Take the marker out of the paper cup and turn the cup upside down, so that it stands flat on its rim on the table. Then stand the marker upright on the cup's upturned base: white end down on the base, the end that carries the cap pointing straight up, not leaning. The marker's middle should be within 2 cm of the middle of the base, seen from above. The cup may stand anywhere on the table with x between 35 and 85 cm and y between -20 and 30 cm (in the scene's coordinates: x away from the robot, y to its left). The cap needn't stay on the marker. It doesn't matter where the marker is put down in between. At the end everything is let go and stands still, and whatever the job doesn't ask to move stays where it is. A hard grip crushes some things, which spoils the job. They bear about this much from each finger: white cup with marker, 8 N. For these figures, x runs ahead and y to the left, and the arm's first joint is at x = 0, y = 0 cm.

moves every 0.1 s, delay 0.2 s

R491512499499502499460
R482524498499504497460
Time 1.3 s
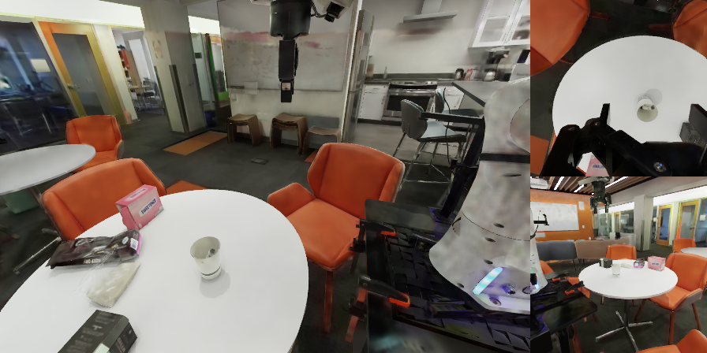C529 R512523375498600502484502401088e623444327

R474533497498506496460
R468540496498507496460
R464541496497508496468
R463538496497508496478
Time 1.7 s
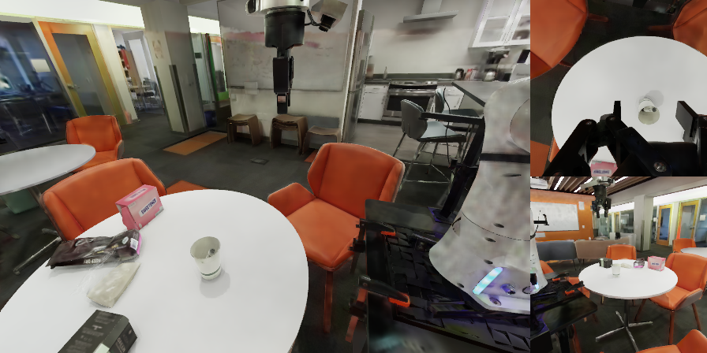C529 R508531374501600502480502402055e617443329

R461536496497508496488
R460535497497508496500
R460534496497508496500
R459535497497508496500
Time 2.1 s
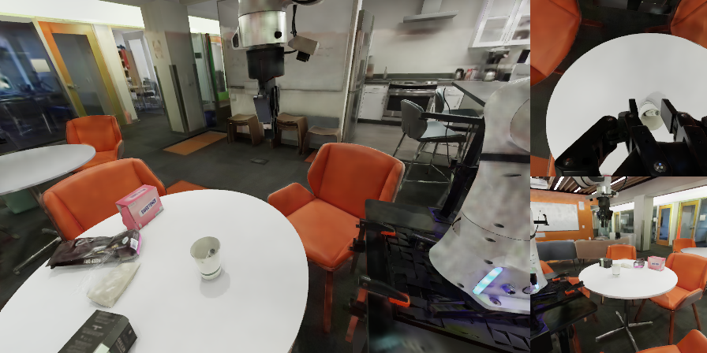C529 R500543373506600499474501404033e604443333

R459535496497509496500
R459535497497508496500
R459536496497508496500
R458536496497509497500
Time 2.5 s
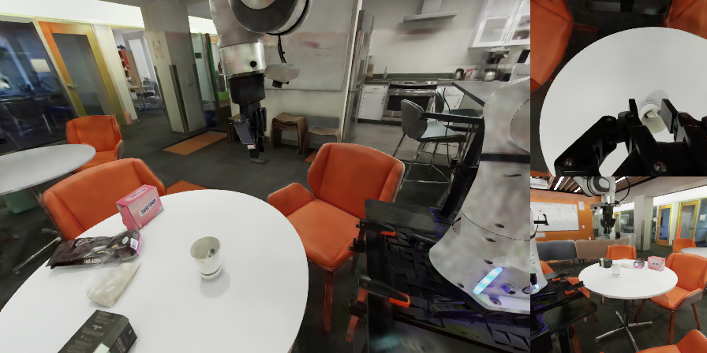C529 R492554372511599496467500406033e591445337

R459536496497509497500
R459536497497509496500
R459537497497508496500
R459536497497508496500
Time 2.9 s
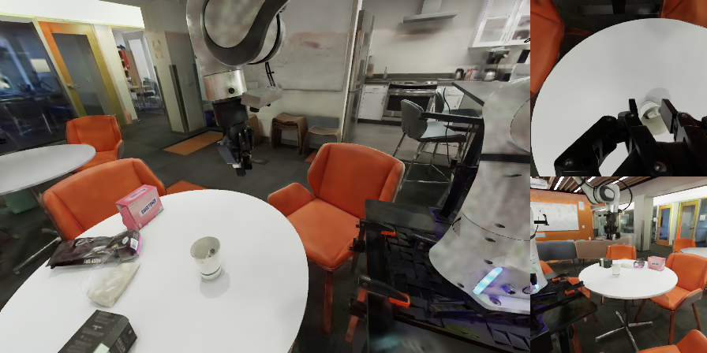C529 R483566371514599493460499408033e578450341

R458537496497508496500
R458538496497509496500
R459537496497509496500
R460537496497508496500
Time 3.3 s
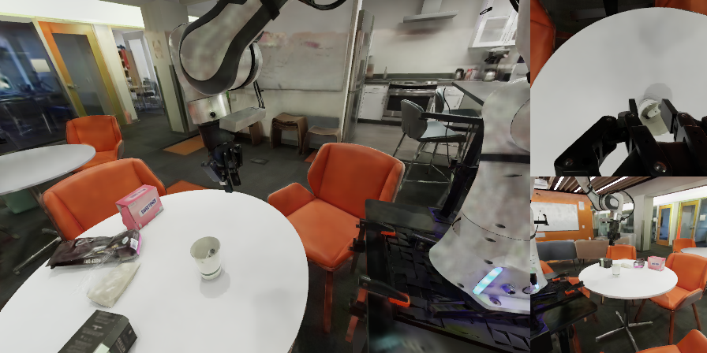C529 R474577370518598489454499411033e565457345

R460537496497508495500
R461536495497508495500
R462536495497509494500
R462536495497509494500
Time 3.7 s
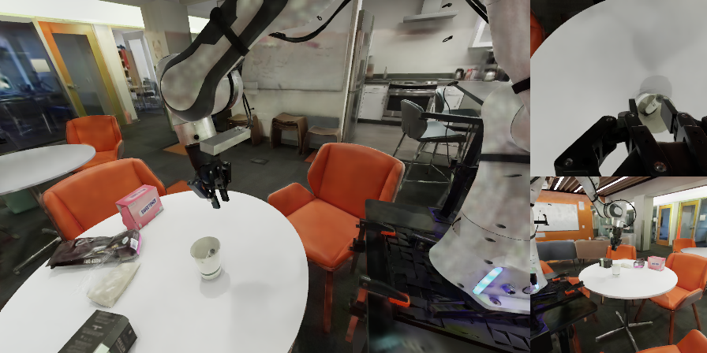C529 R465589370520597486448499415033e554467348

R464533495497508494500
R470524496498506496500
R473520497498505496500
R476516497498505496500
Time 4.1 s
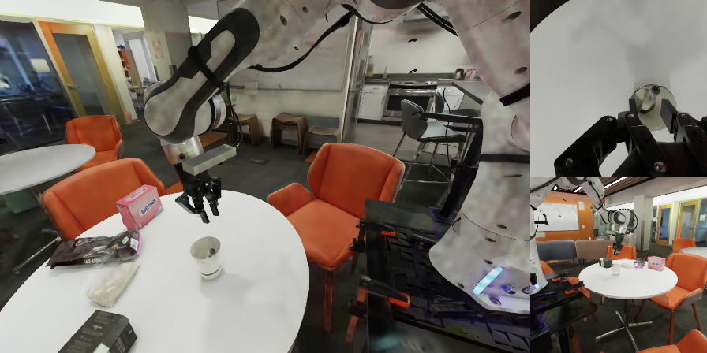C529 R457600369523596483442499418033e544478350

R478513497498505497500
R480511497498505497500
R483510496498504497500
R485507496498503498500
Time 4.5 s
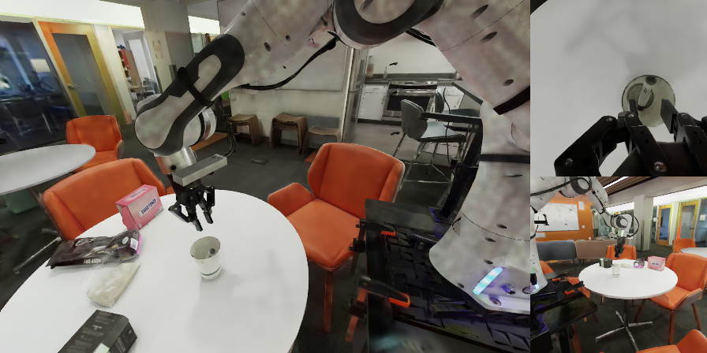C529 R452605369524595481439500420033e540486351

R487506496498503498500
R488505496499503498500
R488504496499503498500
R489504496499503498500
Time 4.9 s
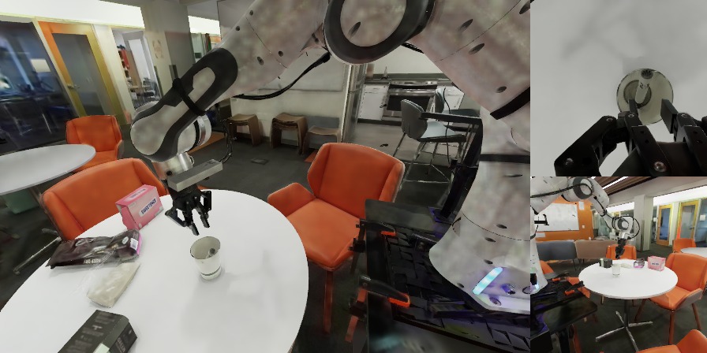C529 R450608368525595480438500421033e537491352

R491502496499503498500
R493500497499502498500
R494498497
R495496497
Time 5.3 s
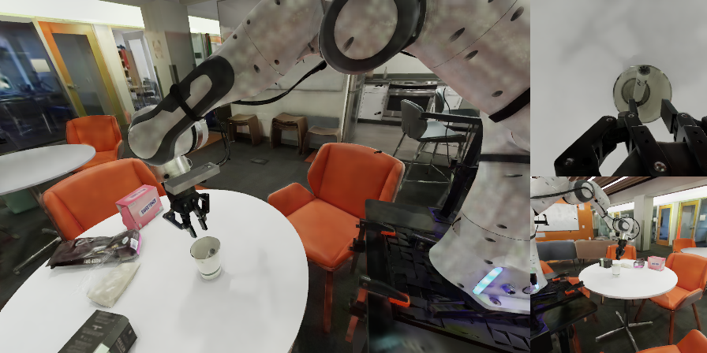C529 R448610368526594480437500422033e536494352

R496496497
R496496497
R497497498
R498499499
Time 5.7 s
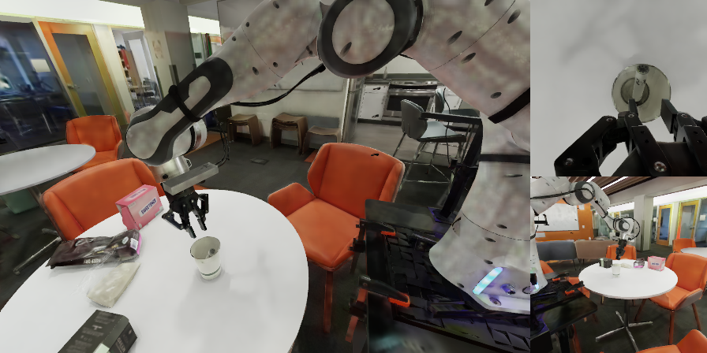C529 R448609368526594479437500422033e536495352

hold
hold
hold
hold
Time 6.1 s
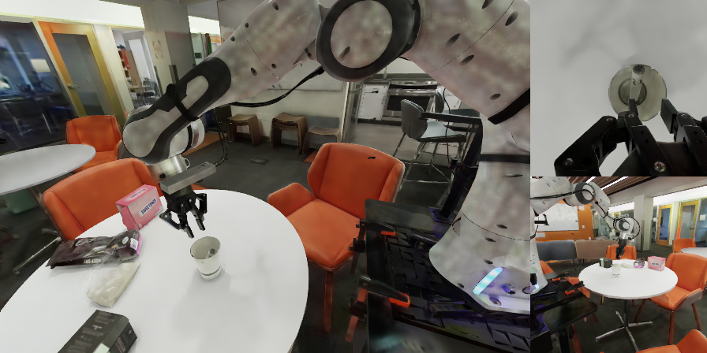C529 R447609367527594478436500423033e535496352

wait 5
R506513497500501500500
R511526495500502500500
R514531494500503500500
R513536494
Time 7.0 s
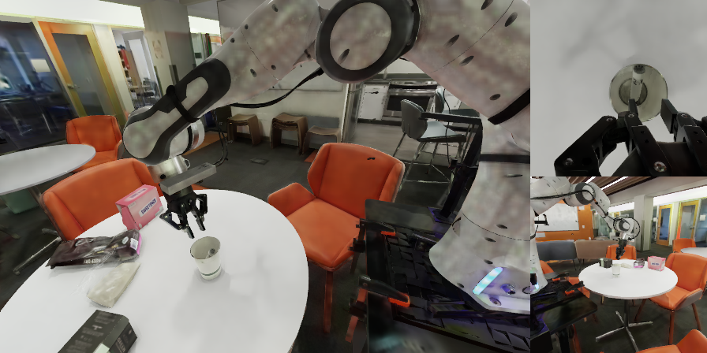C529 R448611367527594478436501423033e535497352

R511534494
R509530494
R507525494
R506520495
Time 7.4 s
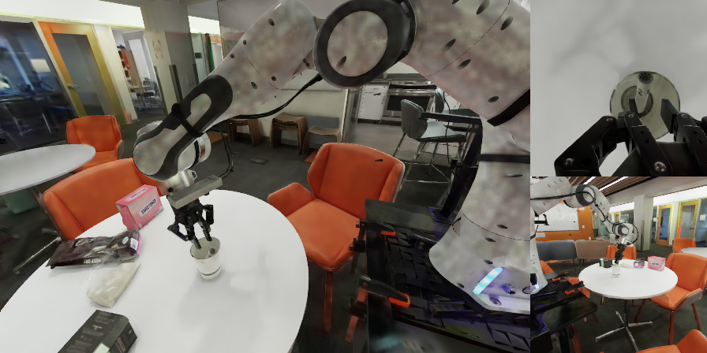C529 R451620365528593477435501424033e534499352

R505516496
R504514497
R503513497
R503513497
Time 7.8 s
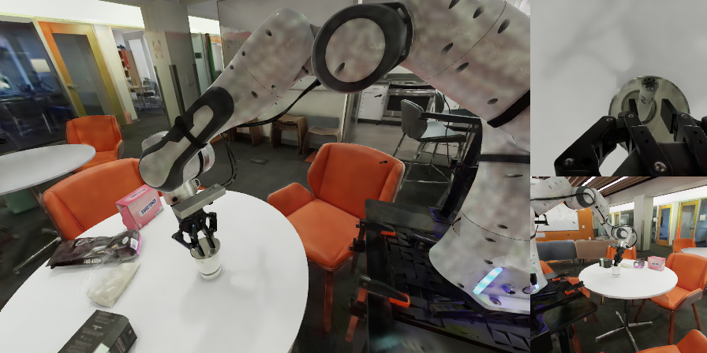C529 R453625364528593477434501424033e534500352

R503513497
R503512497
R502509497
R501506498
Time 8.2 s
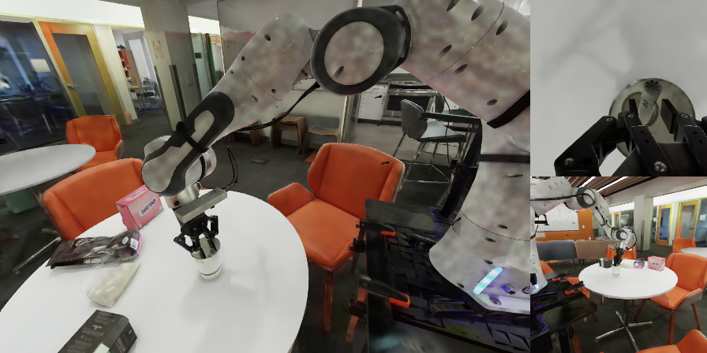C529 R454628364528593477434501425033e533501352

R501504498
R501504498
R502503498
R502501498
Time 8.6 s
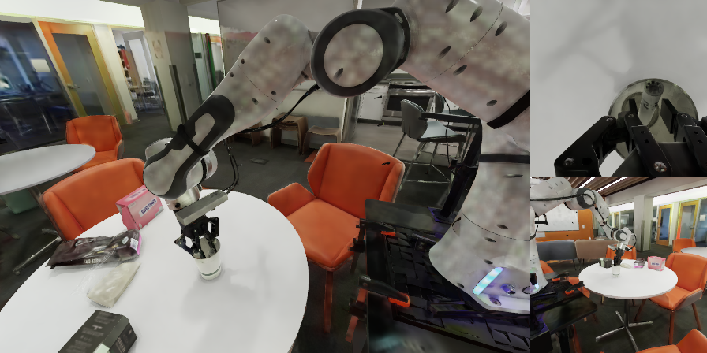C529 R454630364527594478434501425033e533502352

R502498498
R501496498
R501495499
R501495499
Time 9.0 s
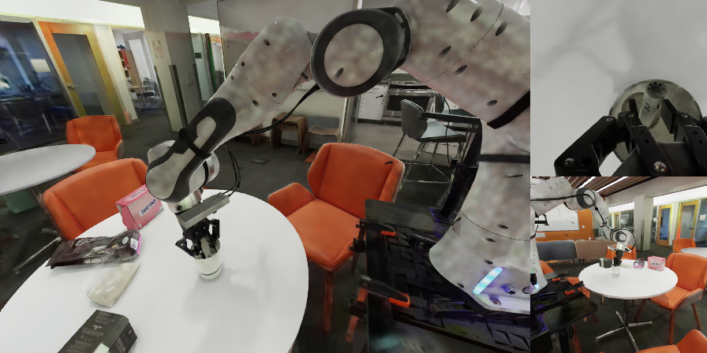C529 R454631363526594478434501425033e533501352

R501496499
R501498500
hold
hold
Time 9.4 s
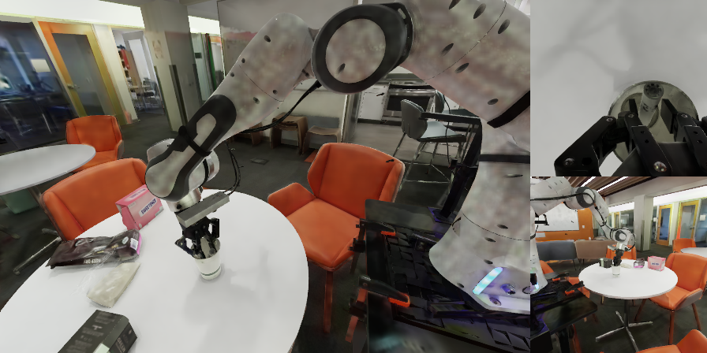C529 R454629363526594478434501425033e534500352

hold
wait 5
R499501500500500500467
R499501500500500500467
R499501500500500500470
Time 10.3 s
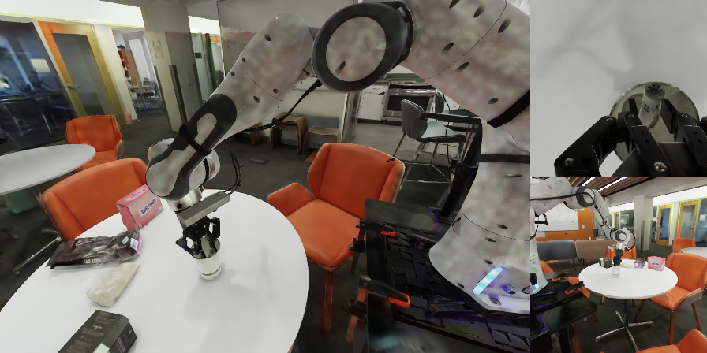C529 R454629363526594478434500425030e534500352

R499501500500500500480
R499501500500500500483
R499501500500500500483
R499501500500500500483
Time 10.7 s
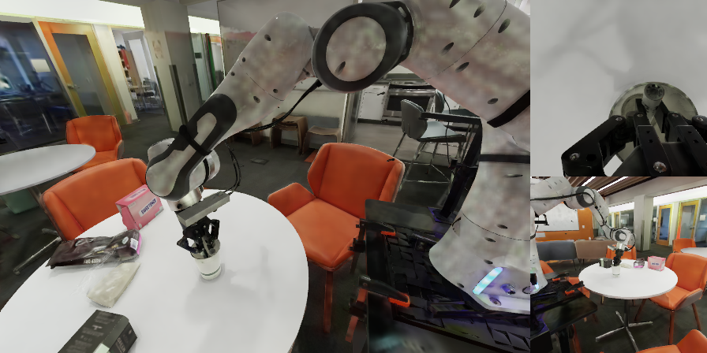C529 R454629363526594478434500425017e534499352

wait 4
R501478498
R504454497
R506432495
R512415493
R520416491500496501490
R527423489501491503490
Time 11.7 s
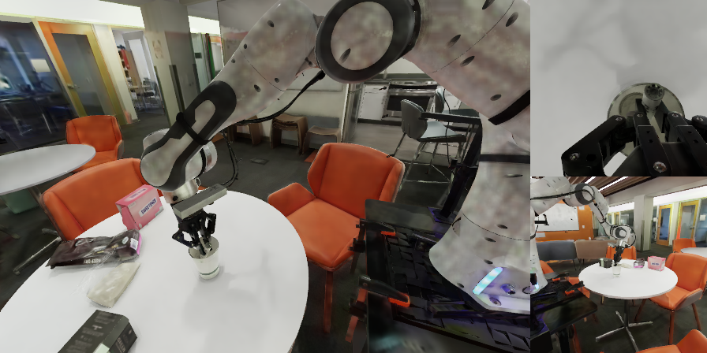C529 R452617363524594478434499425017e537493351

R533447487503485506490
R537467488504479508490
R537484490506476511490
R536493491506474512490
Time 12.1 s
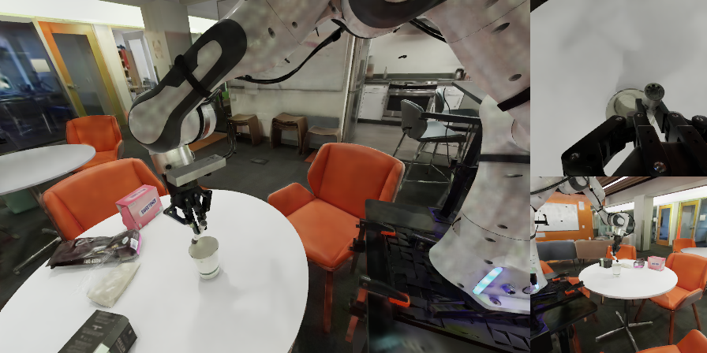C529 R455598359519596481444495417017e545477348

R536496492506474513490
R535495493506474513490
R534494493506474514490
R533493494506473514490
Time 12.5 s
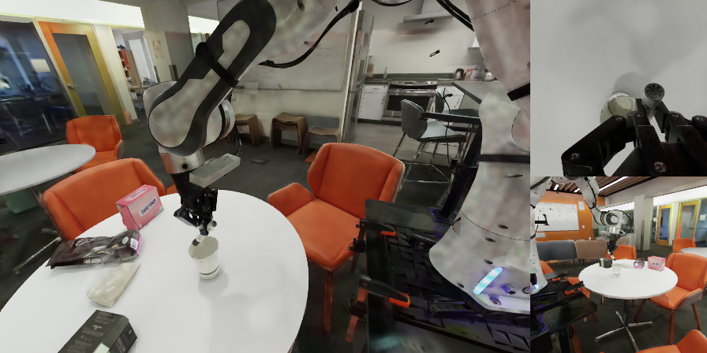C529 R460598356511599487463492407017e551468345

R532495494506473515490
R531497495505473515490
R530500495504474515490
R529503496503474515490
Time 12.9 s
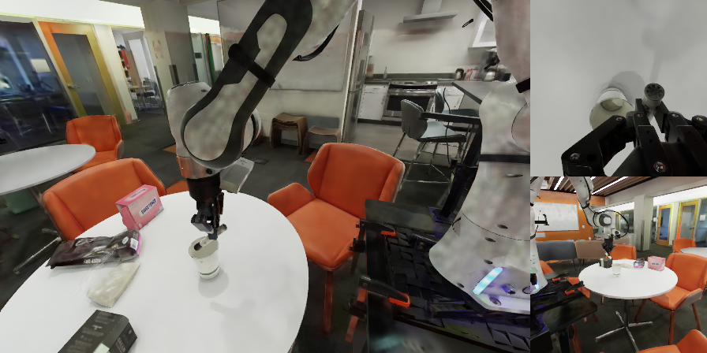C529 R465599353499600493488492401017e558462344

R527506496502474515490
R525509496501474515490
R523513496499475515490
R522516496498475515490
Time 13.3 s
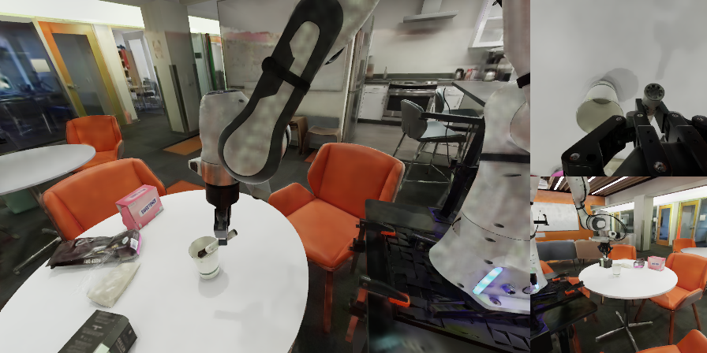C529 R471603351486599492514494401017e562459346

R519522497497475515490
R516529497496476515490
R512535497495476516490
R509540495494476516490
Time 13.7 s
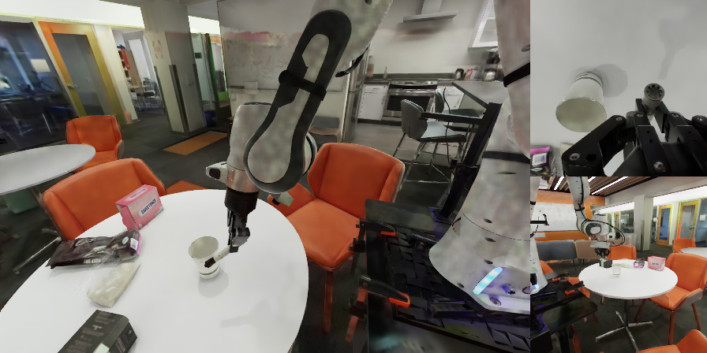C529 R476607349475595484538494408017e565462357

R507542494493476516490
R505543492492476516490
R503544491491476516490
R500546490491476517490
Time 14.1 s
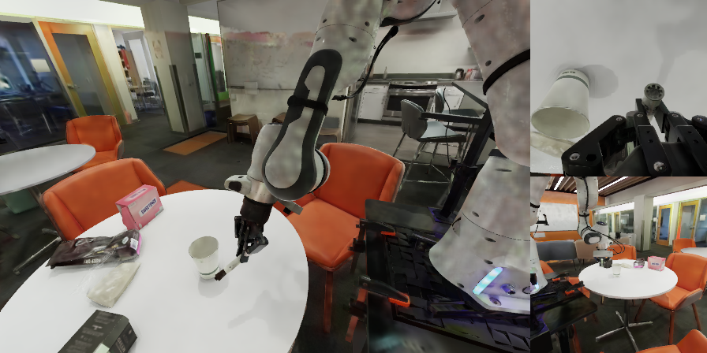C529 R481619349468590471559495419017e567473377

R495546492491478515490
R491543493492481513490
R490539493493484510490
R491533494494486508490
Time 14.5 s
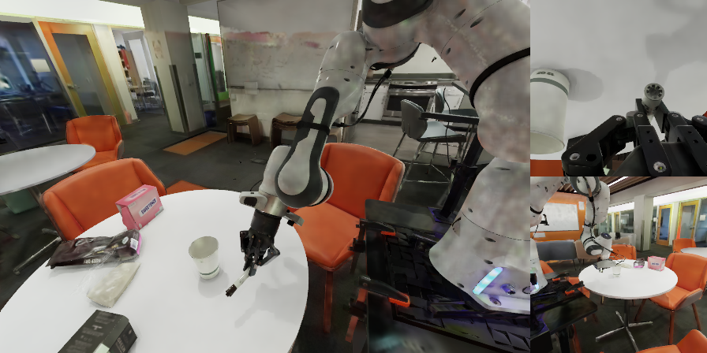C529 R484631347465583457575497434017e571491395

R494524495497489505490
R496521496498491504490
R498518497499493502490
R500517498500493502490
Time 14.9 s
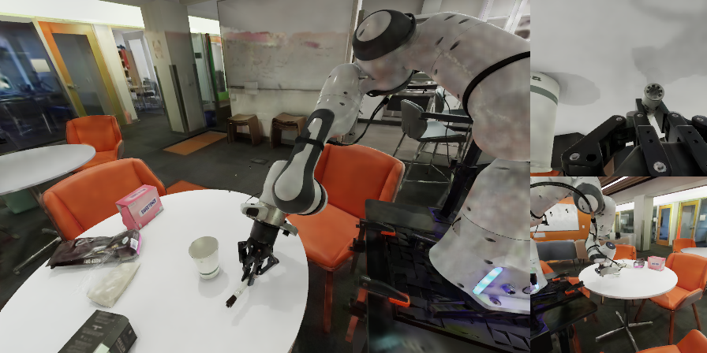C529 R482638346464578449580499440017e574504402

R501517499500494501490
R503517499501494501490
R503517499501494501490
R503517499501494501490
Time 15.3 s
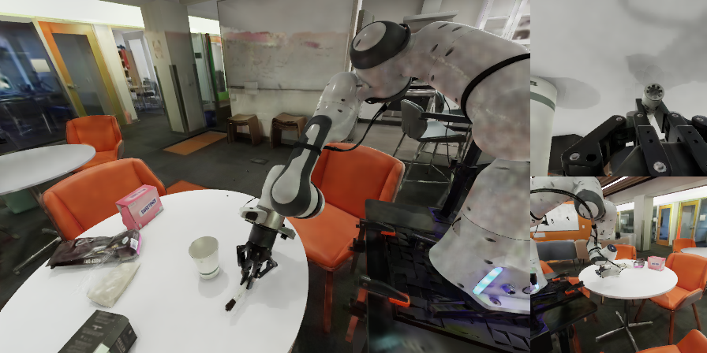C529 R481641346464577448582499442017e574508403

R503515498501495501490
R503512498501495501490
R503510498501495501490
R503508498501495501490
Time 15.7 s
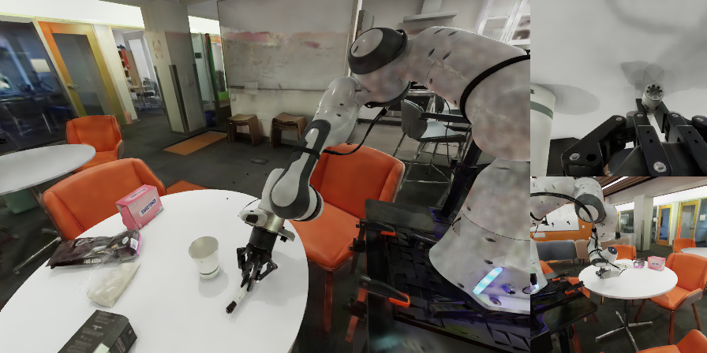C529 R481643346464577447582499443017e574511403

R503507499501495500490
R504507499501496500490
R503506500501497500490
R502504499
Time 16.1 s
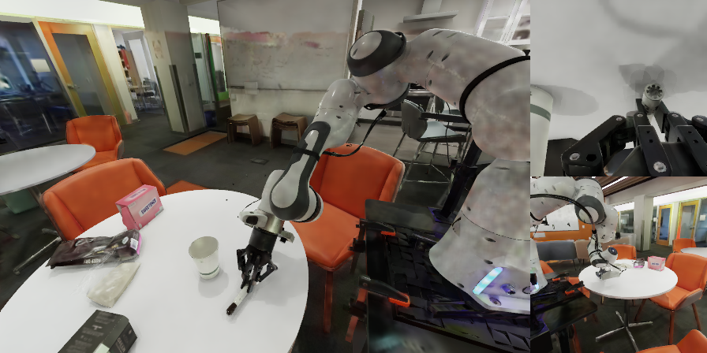C529 R481644346465577446583499445017e574512404

R501502499
hold
hold
hold
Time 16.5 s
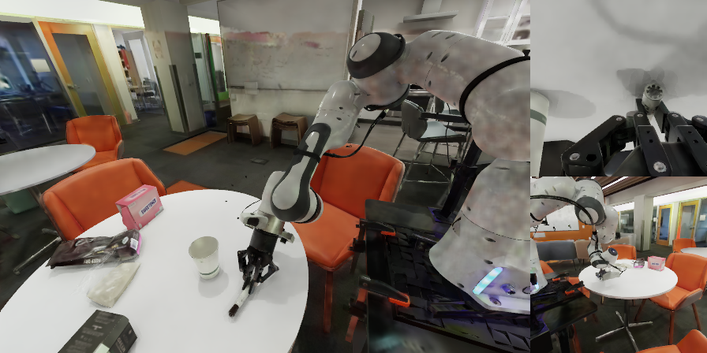C529 R482645346466577446584500446017e574513404

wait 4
R500500501501500500523
R500500501501500500523
R500500500501500500523
R500499501500500500514
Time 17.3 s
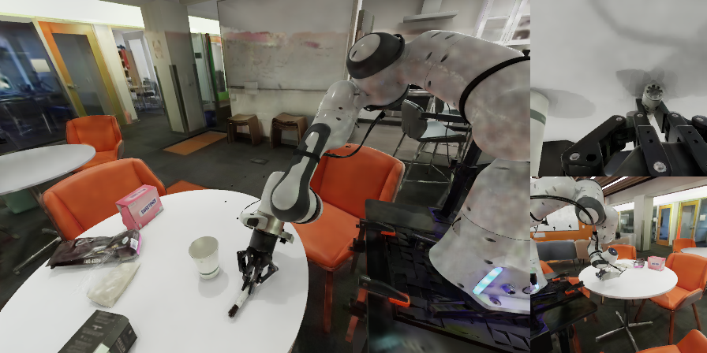C529 R482646346466577446584500446026e573513404

R500499501500500500505
hold
hold
hold
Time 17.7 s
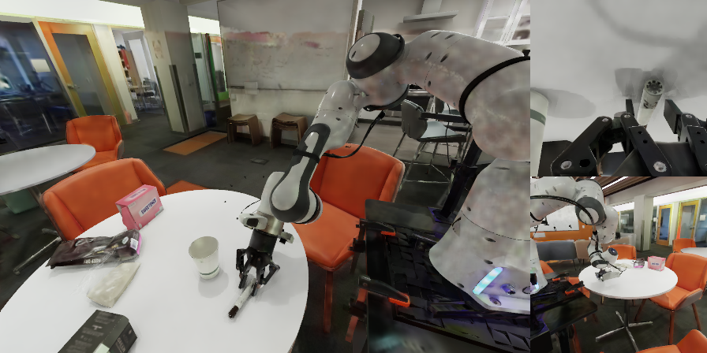C529 R481646346466577446585500447040e575512404

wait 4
R507484511496503499500
R514469521492506498500
R516455532488509497500
R518446539485511497500
R510447542482512496500
R500451542480513495500
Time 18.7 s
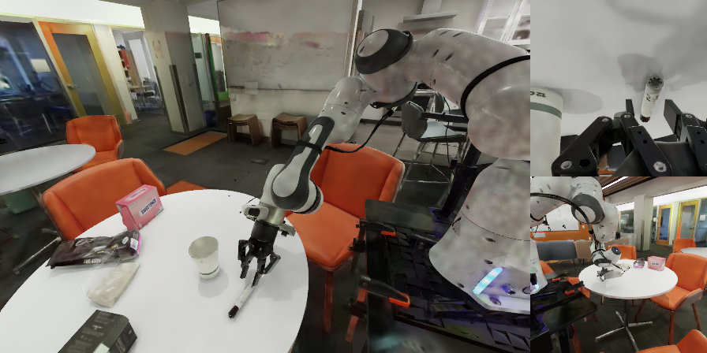C529 R483638354464574443581494442040e584510407

R489460538481512495500
R479467535482511496500
R475475528484509497500
R471477527483509497500
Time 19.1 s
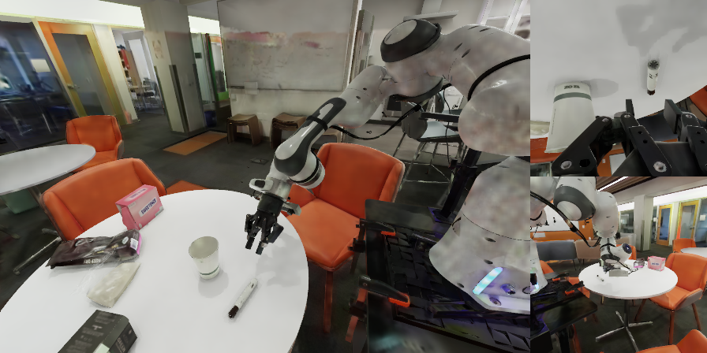C529 R485626369461565436573480435040e598508410

R469477528482510498500
R470479527483510499500
R476485518477521484540
R482490508470532469540
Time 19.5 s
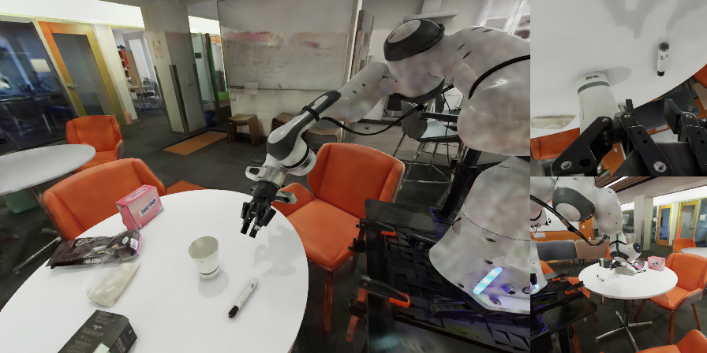C529 R480620378459560431567469433040e599508410

R487495501465539456540
R491499498464540449536
R495500499465540445526
R496497501466540443517
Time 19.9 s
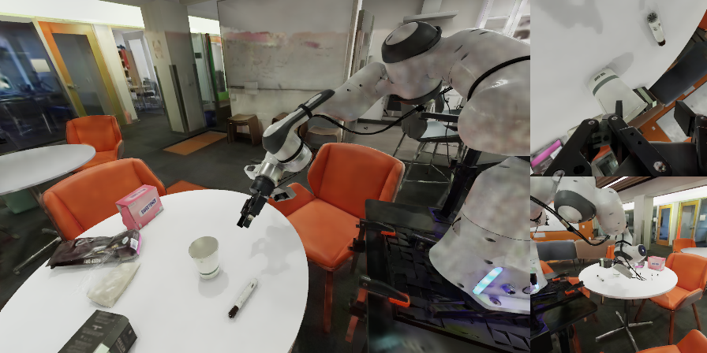C529 R476618380454552428524429433070e596508410

R498495502466540442508
R499494503466540442500
R500495503465540442500
R500496503465541442500
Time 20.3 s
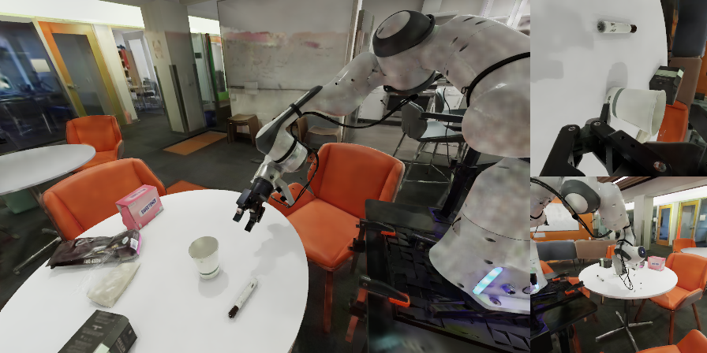C529 R475618380454552428456416468088e588501406

R500497502465542442500
R500497501465542443500
R490508499469531457500
R479518497473521472500
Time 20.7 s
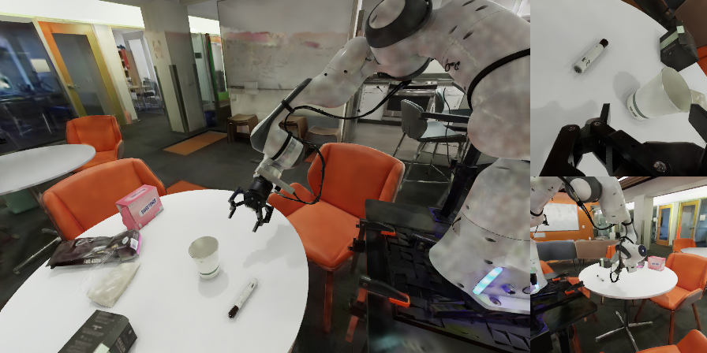C529 R475618380455553428414454521088e580495401

R479520497481513485500
R474527497482511491500
R473531496482509494500
R473531496482509495500
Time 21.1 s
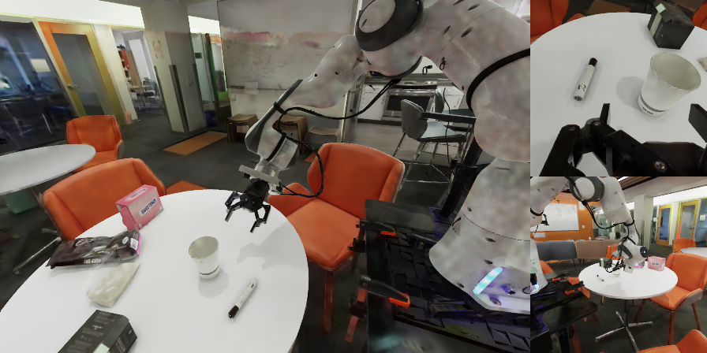C529 R472621379456550426411481541088e573498399

R477526498486507497500
R479523498487507497500
R480519498489506497500
R481516499489506497500
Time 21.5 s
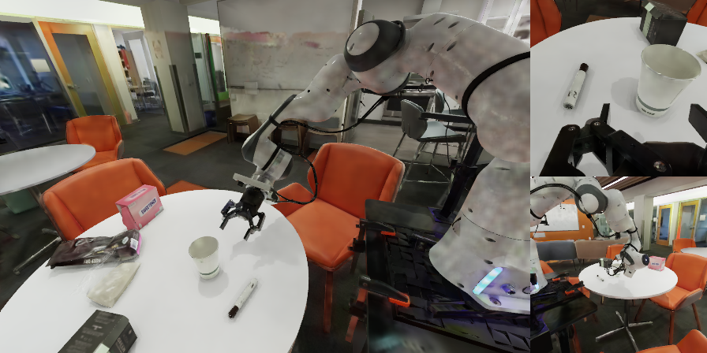C529 R467627379454544423412489547088e570507401

R483515498490505498500
R485515498491505498500
R487515498491505498500
R487515498491505498500
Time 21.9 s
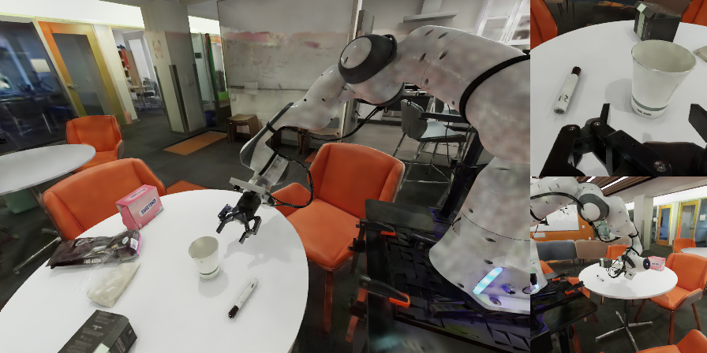C529 R463630378453540422413494549088e568513401

R488514498491505498500
R489513498492504498500
R491511499494504499500
R493509499495503499500
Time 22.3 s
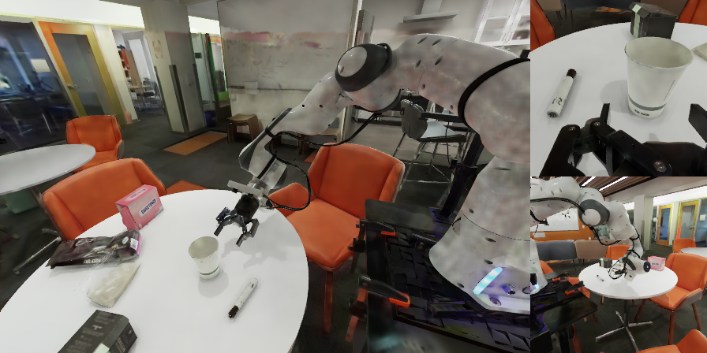C529 R461632378452537421414497551088e567517401

R494507499495503499500
R495506498495503499500
R496506498495503499500
R497507498496503499500
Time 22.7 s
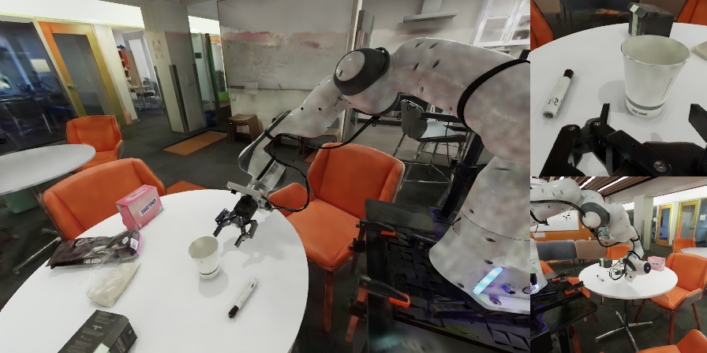C529 R460632378451536421414498552088e566519400

R498505499498502500500
R499503500
hold
R500498501
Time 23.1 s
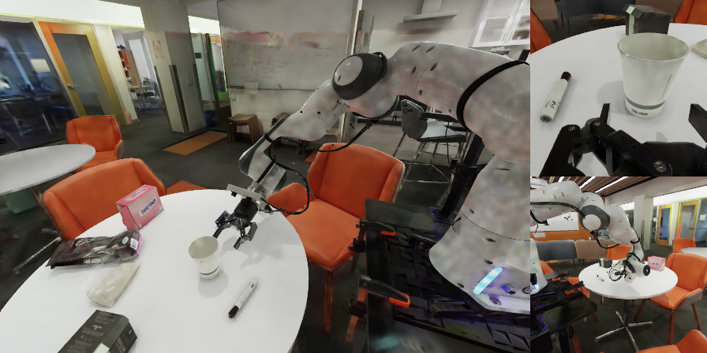C529 R459635378450534421416500554088e566521400

R500497500
R500498500
R501498499
R501498499
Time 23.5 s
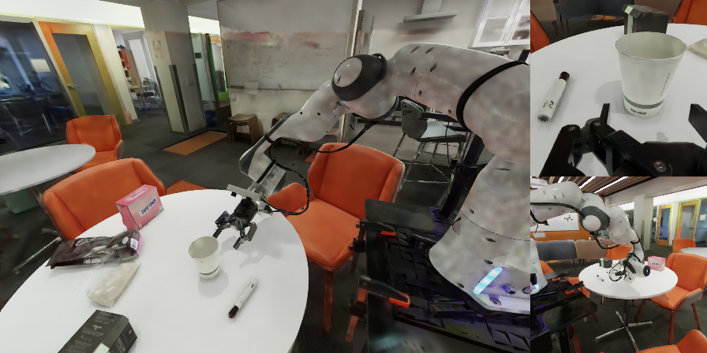C529 R459634378449534421416500554088e565522400

R501498499
R501498499
R501498499
R501498499
R491502489
R481506479
R480508478
R478513475
R478517477
R479518482
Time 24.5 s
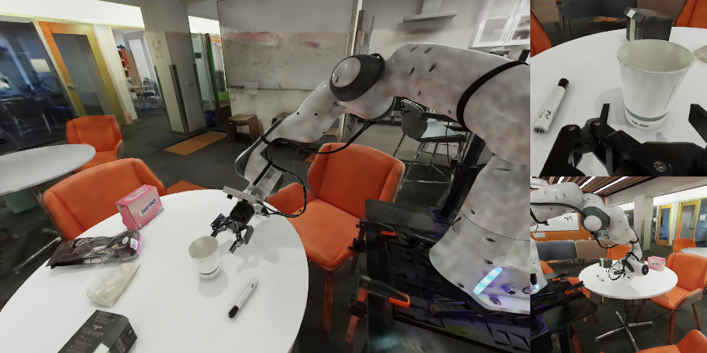C529 R455634371451534420415500552088e562522398

R481518485
R483517489
R485516492500503500500
R486515494500503500500
